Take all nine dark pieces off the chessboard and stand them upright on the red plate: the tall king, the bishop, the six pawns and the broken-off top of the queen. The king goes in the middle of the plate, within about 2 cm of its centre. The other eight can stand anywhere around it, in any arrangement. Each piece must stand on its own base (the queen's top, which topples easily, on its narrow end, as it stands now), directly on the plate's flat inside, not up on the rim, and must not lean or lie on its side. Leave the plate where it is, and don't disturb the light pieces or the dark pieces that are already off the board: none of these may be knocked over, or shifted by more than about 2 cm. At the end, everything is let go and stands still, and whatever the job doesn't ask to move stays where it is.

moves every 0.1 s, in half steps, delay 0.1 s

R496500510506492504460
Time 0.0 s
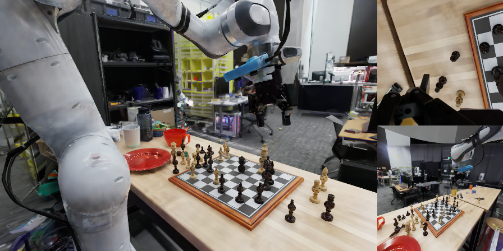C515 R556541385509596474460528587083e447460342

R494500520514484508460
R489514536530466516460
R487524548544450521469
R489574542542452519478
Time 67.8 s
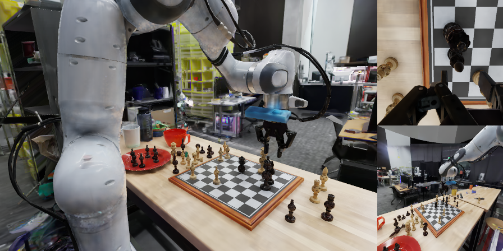C515 R573575421500600500434500575041e479467360

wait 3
R500514502
R502530502
R502556502
R504576502
R504584502
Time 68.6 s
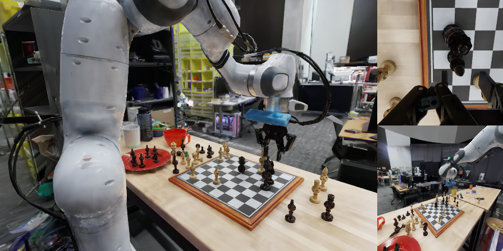C515 R572580421498600499434499576041e482468361

R504582500
R502568498502500494500
R504554498502500492500
R504536496500500492500
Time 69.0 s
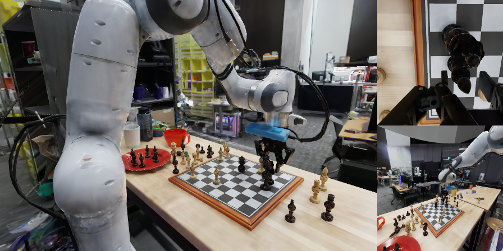C515 R572592422497600500435498576041e486471363

R502524494500500492500
R502512494500500494500
R500506494500500494500
R500504494500500494500
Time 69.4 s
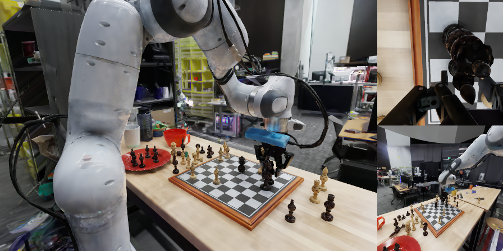C515 R572594422497600500434498575041e487471363

R500504494500500494500
R500504494500500494460
R500506494500500494460
R500506494500500494461
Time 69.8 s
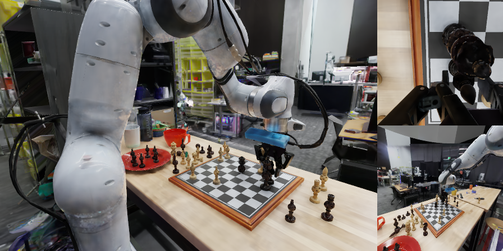C515 R573594422498600500434499575030e487471363

R500502494500502496470
R498502494500502498474
R496502494498502498474
R494476494498502500474
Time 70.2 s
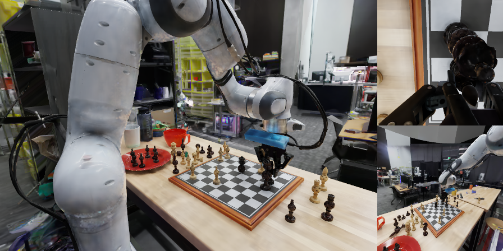C515 R573595421500600501434499575026e487471363

R492452492
R486398498
R480350504
R444326523
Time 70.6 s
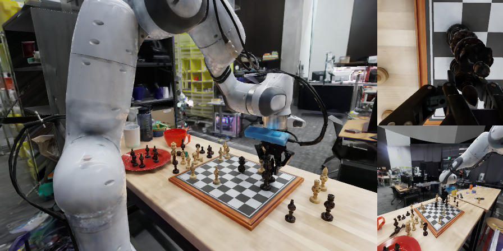C515 R573587420501600500434501575026e482468361

R413324543
R369354566
R339386576502502506490
R321422579502502506490
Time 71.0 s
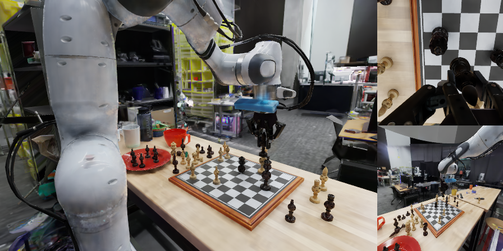C515 R563566426503600499434503575026e470464357

R313446575502502508490
R311462571502502508490
R311470569502502508490
R311476569502502506490
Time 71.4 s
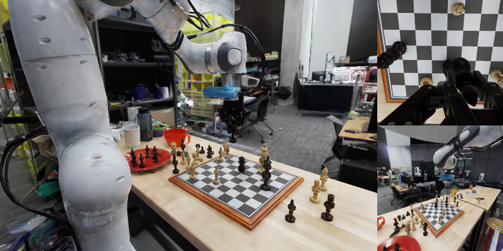C515 R534558440502600499434502575026e455461354

R311480569502502506490
R311486571500502506490
R313490571500502506490
R313496571500502506490
